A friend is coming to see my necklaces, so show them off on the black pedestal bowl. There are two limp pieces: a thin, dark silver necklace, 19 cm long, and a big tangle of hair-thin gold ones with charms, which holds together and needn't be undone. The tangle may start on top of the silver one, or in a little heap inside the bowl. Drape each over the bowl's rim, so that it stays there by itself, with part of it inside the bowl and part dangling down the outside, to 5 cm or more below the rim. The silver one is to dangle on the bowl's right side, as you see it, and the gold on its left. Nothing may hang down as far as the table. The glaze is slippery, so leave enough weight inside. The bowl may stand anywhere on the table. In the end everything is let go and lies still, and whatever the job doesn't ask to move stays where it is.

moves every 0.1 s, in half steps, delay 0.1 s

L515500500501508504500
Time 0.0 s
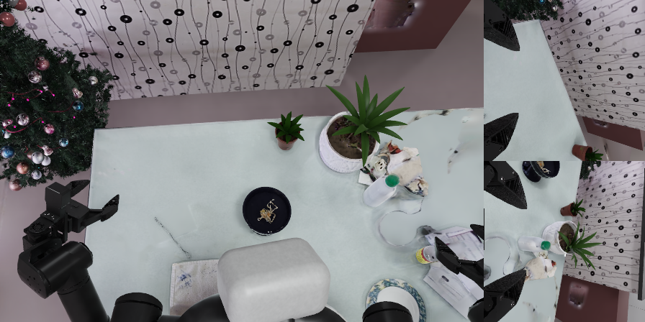C568 R627735303474559577595502531093e608746207 L406769340534559573590502457092e427757228

L531498499501514510500
L562498498501528518488
L583496497503538524488
L607498494503548529478
L620498494504554534484e453472483
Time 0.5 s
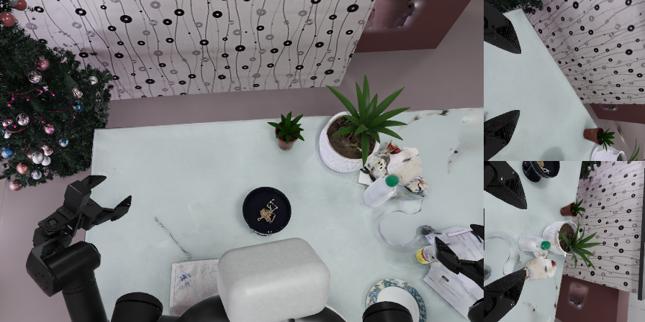C568 R627735303474559577595502531093e608746207 L419768340540563567578515439083e424756225

L630496493505558536478e443468497
L629498491503558537484
L630498493503560537478
L630496493505560536484
L630496493505560536478
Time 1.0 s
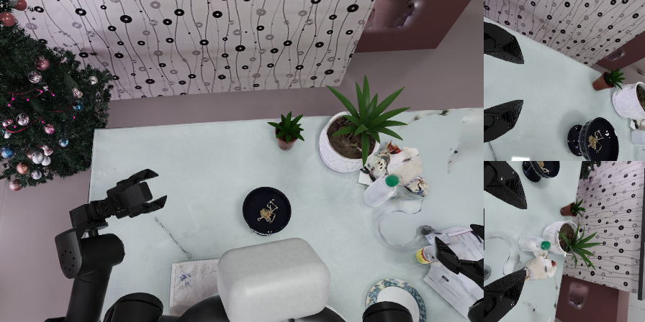C568 R627735303474559577595502531093e608746207 L449767339546575548532537413054e411748230

L632496493505560536484
L628502494505560538477
L627508492505560538484
L619516492505560538489
L611518495505560536500
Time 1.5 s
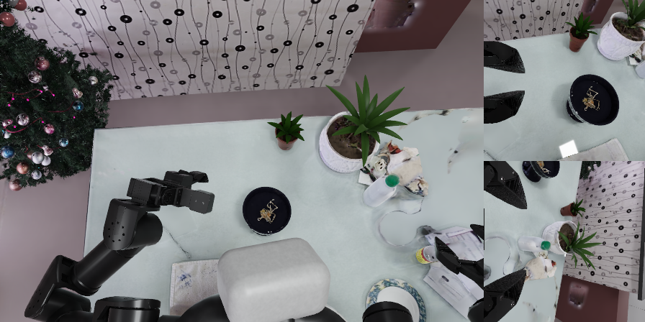C568 R627735303474559577595502531093e608746207 L480767338539587530472542413025e404740258

L608524498505560536500e555480625
L606528499505560536500e567474622
L600532498505560538500
L602532500505558538500
L590528499504550534500
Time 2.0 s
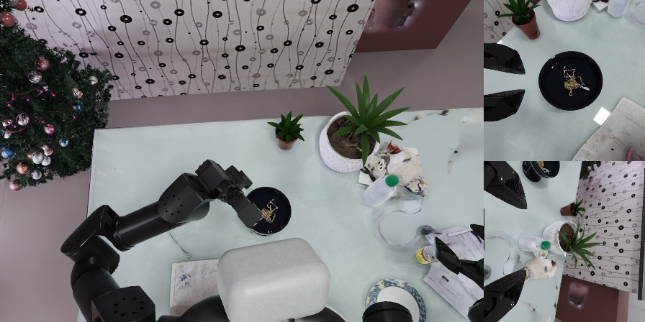C568 R627735303474559577595502531093e608746207 L506774337521596517422527444023e419736286

L577524499504542528500e574454578
L552518501504530520500e546448561
L533512505505520515500
L515508502500510508500
L504504501e505490509
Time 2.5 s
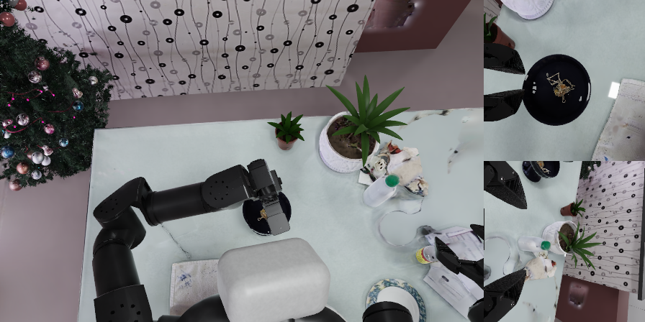C568 R627735303474559577595502531093e608746207 L521778337507598517406512469023e434729301

L498502501
hold
hold
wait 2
L499504498504510501500
L501506496508518504500
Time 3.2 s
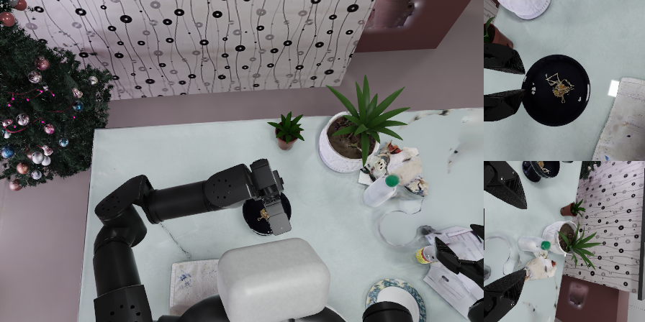C568 R627735303474559577595502531093e608746207 L521779337507598516405511471023e434727302

L503512491513534507500
L509514489517546507500e484460517
L506518486519552509500e483454520
L502518487520556511500
L504522486520556511500
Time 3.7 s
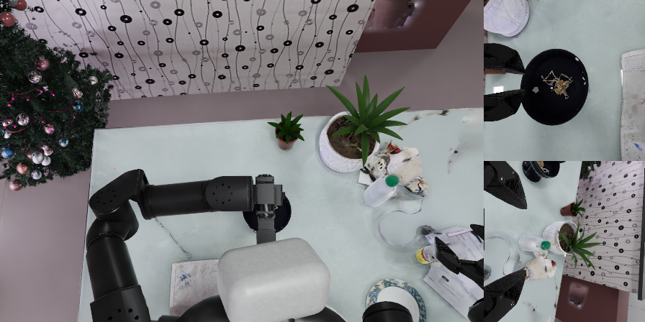C568 R627735303474559577595502531093e608746207 L523782334509596527401507508023e432721304

L505520490520554511500
L505522490520554511495
L505520494519554509495
L509540503518548509495
L515560516515542508500
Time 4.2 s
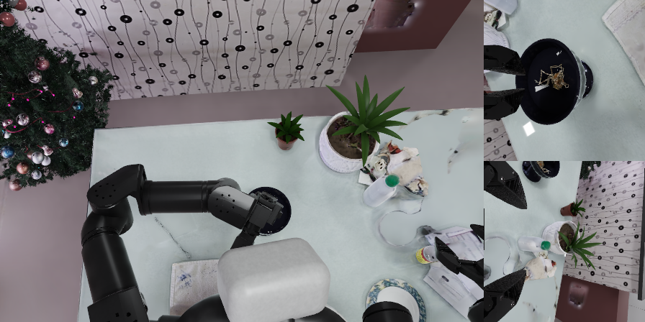C568 R627735303474559577595502531093e608746207 L525788333518591537416494554019e431716306

L513560515511532507500
L507546517508524506500
L505522509503512503500
L501508502
hold
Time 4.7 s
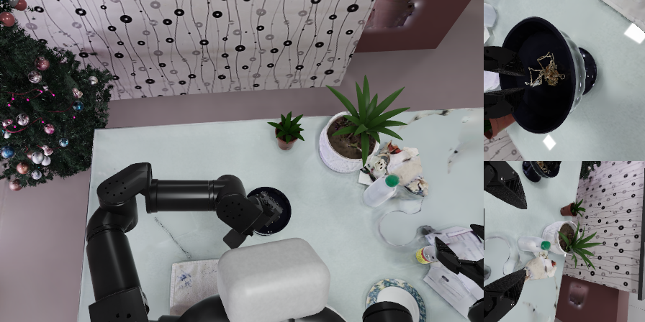C568 R627735303474559577595502531093e608746207 L528798336522589540430486570018e434716308

hold
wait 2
L500506506
L501514510
L500518513
L500518508
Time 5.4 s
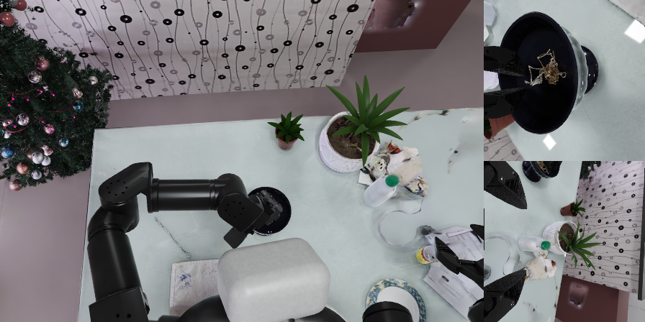C568 R627735303474559577595502531093e608746207 L528800338522589540430486570018e435716308

L499516504
L500514500
L499510498
L497510497
L496510495
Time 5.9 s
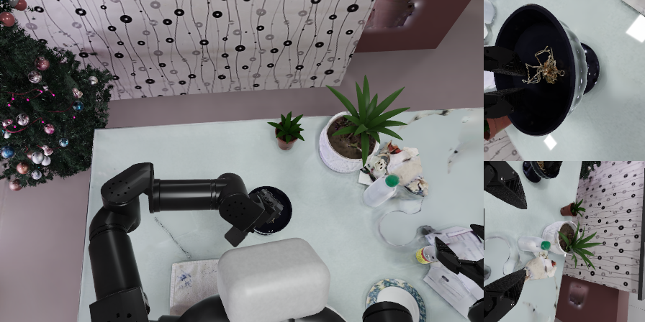C568 R627735303474559577595502531093e608746207 L529802339523589540430486570018e436717308

L496510495
L496510495
L496510495
L494510495
L494510495
L494510495
L494510495
L494510495
L494510495
L494510494
L496508495
L497506497
L497506497499500503495
L497508497499500503495
L497508497500500500495
L495506497500500500495
L494506495498500501495
L497506497499500503495
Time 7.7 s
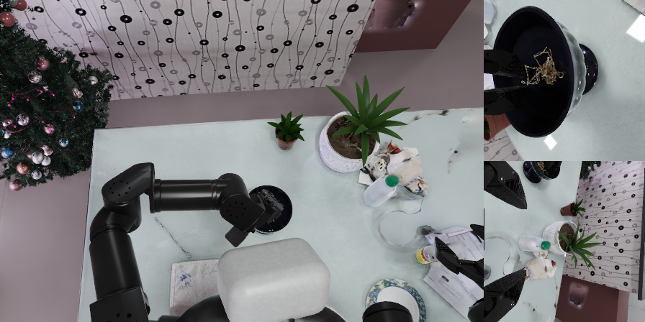C568 R627735303474559577595502531093e608746207 L529802339523589540430486570011e436717308

L497504499500500500495
L498502501500500500495
hold
hold
hold
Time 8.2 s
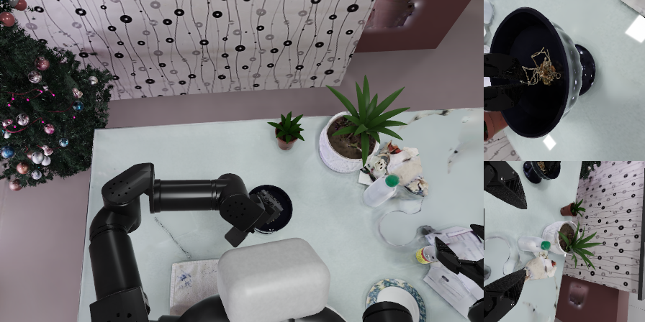C568 R627735303474559577595502531093e608746207 L528802339522589540430486570004e436717308

L500500500500500500508
hold
hold
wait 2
L497488497
L493476492
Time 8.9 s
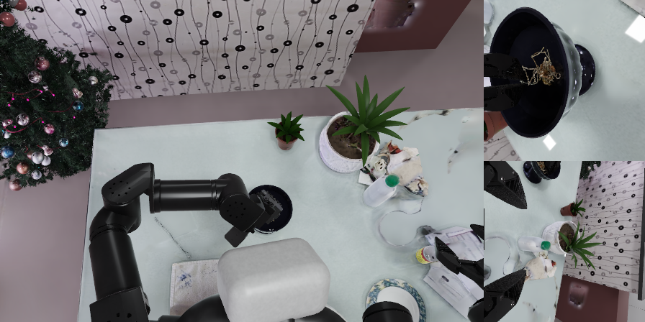C568 R627735303474559577595502531093e608746207 L528802338522589540430486570004e436717308

L496466493497494499500
L496462495496488495500
L496456495491478492500
L491456492487470491500
L491454492487466491500
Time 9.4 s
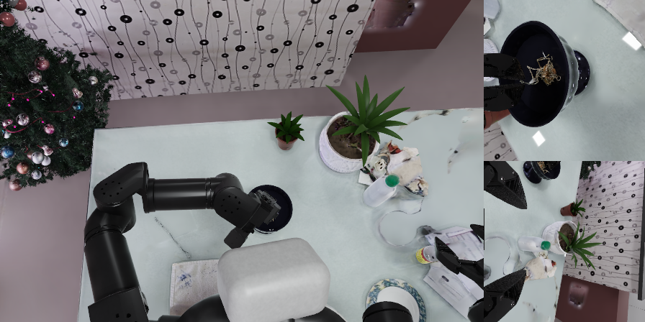C568 R627735303474559577595502531093e608746207 L525796336519591536422492562004e432716307

L487454491487466491500
L492464494484462488500
L495474497481456487500
L493478498477448488500
L492476496475442487500
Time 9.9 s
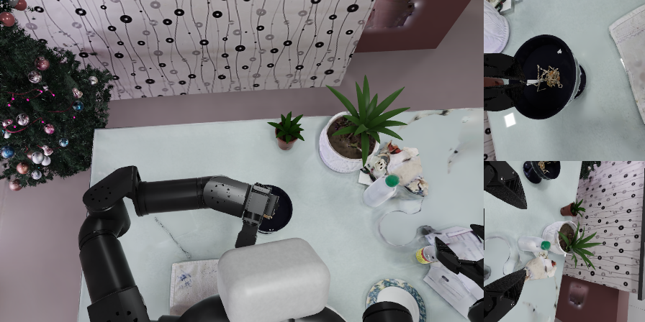C568 R627735303474559577595502531093e608746207 L522788334514595527405506530004e428718304

L492476496474438485500e490536476
L492476496472438485500e490534476
L492476494472438484500
L491474499474440483500
L489476497472440485500
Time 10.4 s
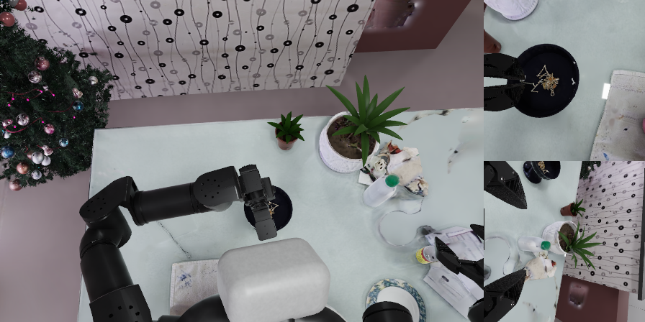C568 R627735303474559577595502531093e608746207 L518784333515598511406517472004e426725300

L489476497472438485500
L491474497474438485500e492504494
L492474496474440485500e492498496
L488472502475440487500
L489474499472440485500
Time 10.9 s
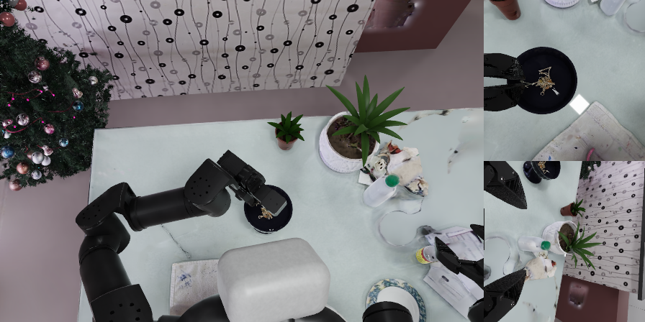C568 R627735303474559577595502531093e608746207 L515779332524597496438513423004e425729297

L495478497477448486500
L497478499482454489500e497494503
L499482498487468491500e494484508
L495484504494480495500
L497490503497492497500
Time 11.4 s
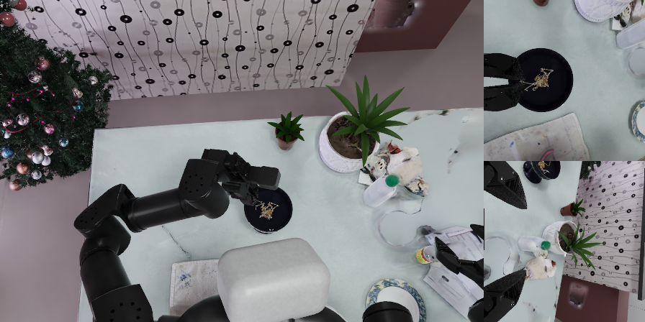C568 R627735303474559577595502531093e608746207 L513776331535593491474500404004e425729296

L501492504
L501494504
L501496502
L501496502
L501494502
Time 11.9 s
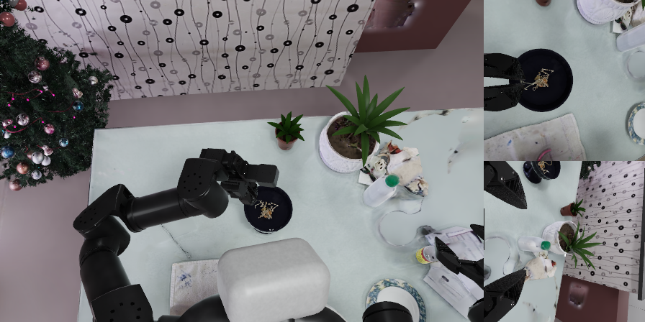C568 R627735303474559577595502531093e608746207 L512775331536593490475499403004e424729296

L501496502
hold
hold
hold
hold
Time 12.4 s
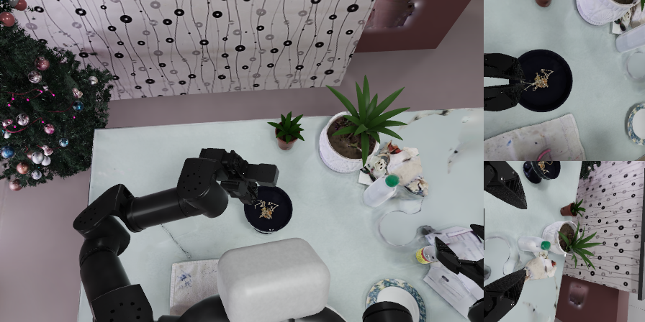C568 R627735303474559577595502531093e608746207 L513775331536593491476500403004e424729296

hold
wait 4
L486504509499500496500
L471510515500500492500
L455518524496496489500
L449520524496498487500
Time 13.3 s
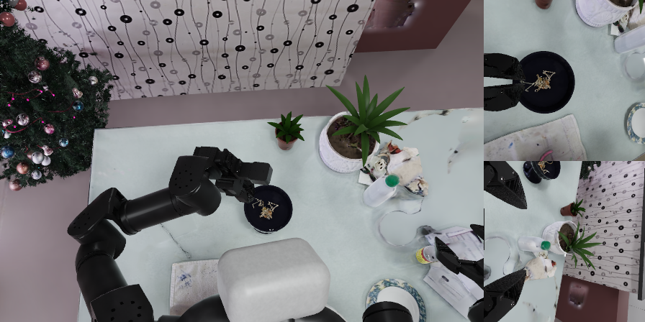C568 R627735303474559577595502531093e608746207 L510776333540591490475501403004e420731293

L447522525495496485500e451504457
L448526520495496483500e453504456
L450530520494498481500
L451534517493498477500
L456542514491496478500
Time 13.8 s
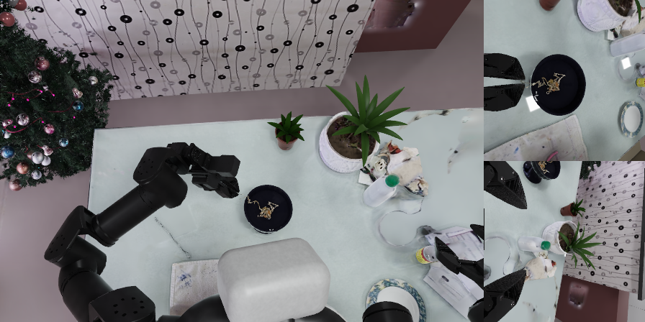C568 R627735303474559577595502531093e608746207 L499781337555583486474501403004e410733282

L460548512491496478500
L471552509493498477500
L473556508494496479500
L486560502491496478500
L497560499491498478500
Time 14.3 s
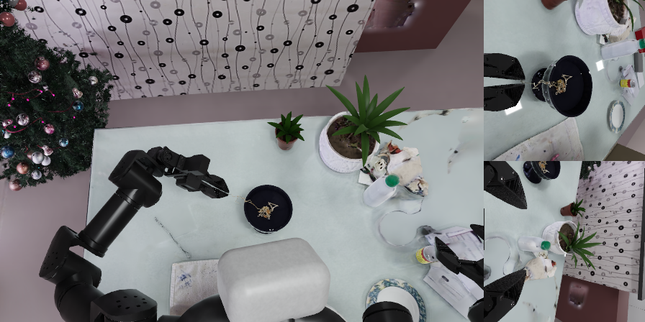C568 R627735303474559577595502531093e608746207 L492792340570569483475501403004e408737274

L511558496491498478500
L519554494490498476500
L522546491492498480500
L520540492493498483500
L513520494497500490500
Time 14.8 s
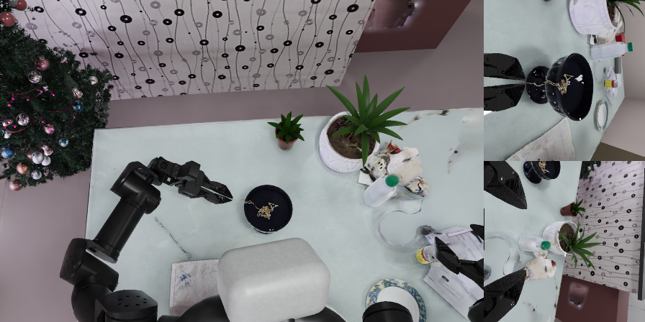C568 R627735303474559577595502531093e608746207 L495804339582553480476501403004e416744273

L505510496
Le508506498
hold
hold
hold
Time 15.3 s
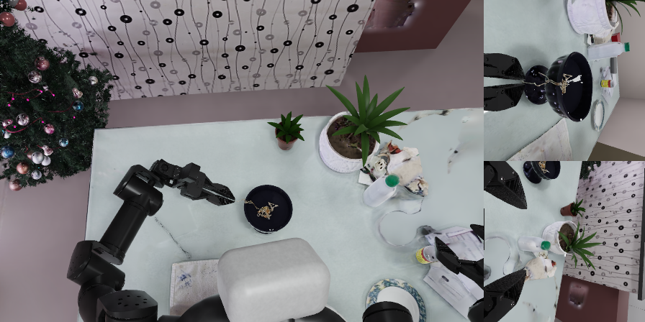C568 R627735303474559577595502531093e608746207 L497805338584550479476501403004e419746273

hold
hold
hold
hold
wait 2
L500500500500500500521
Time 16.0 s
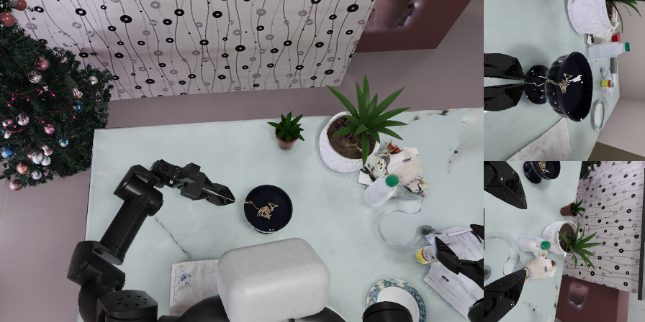C568 R627735303474559577595502531093e608746207 L497806338584550479476500403004e419746273

L500500500500500500521
L500500500500500500516
L500500500500500500506
hold
hold
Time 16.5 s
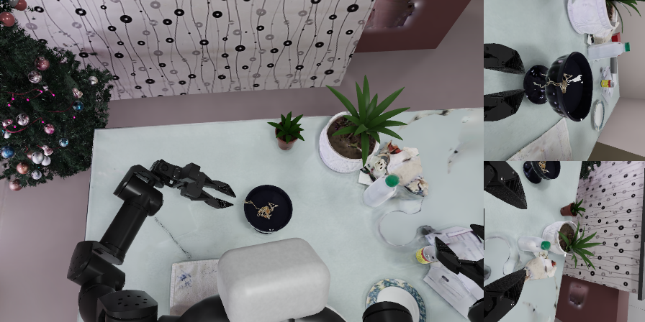C568 R627735303474559577595502531093e608746207 L497806338584550479476500403023e419746273

hold
hold
hold
hold
hold
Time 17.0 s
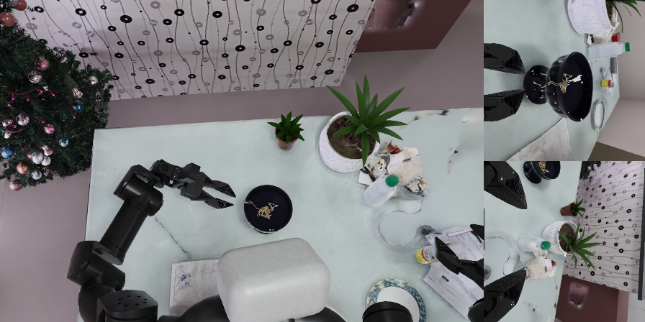C568 R627735303474559577595502531093e608746207 L497806338584550479476500403023e418746273

hold
L485492505501502504500
L471484507504504507500
L451472511507506510500
L442468508509508514500
L435476493515512522500
L438486475519516528500
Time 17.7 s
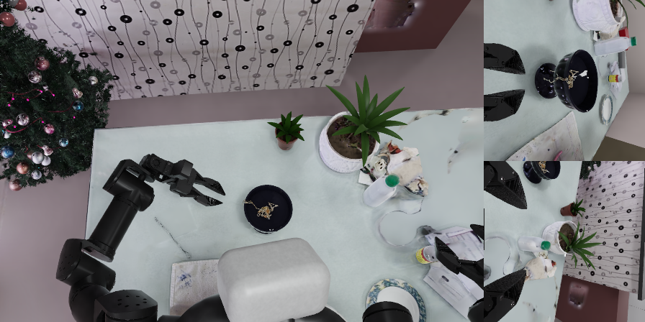C568 R627735303474559577595502531093e608746207 L486802339578559477471502404023e412741272

L430498444524524538500
L422508424529528547500
L418510410531532551500
L416514405529534554500e433436439
L434524414527530548500e453450450
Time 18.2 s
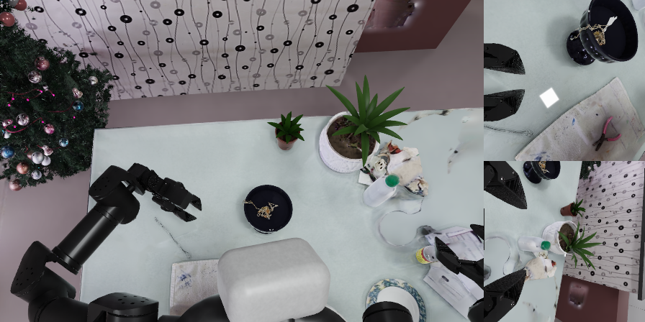C568 R627735303474559577595502531093e608746207 L466803324543589482449508415023e396729263

L452532425523528541500
L468544437520526538500
L478552442519524536500
L490544453512518526500
L496532461507512515500
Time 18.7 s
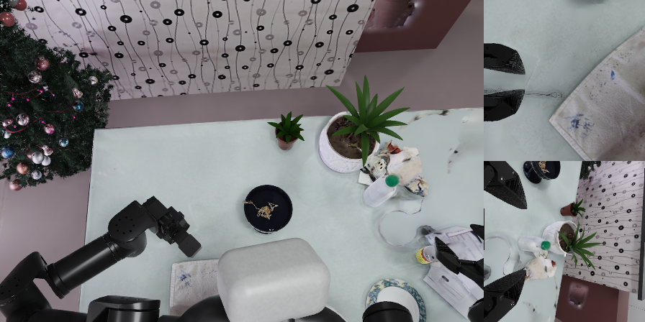C568 R627735303474559577595502531093e608746207 L454813311505600498430502429023e390724255

L501516483504506507500
L505506488
L505500496
L504498499
hold
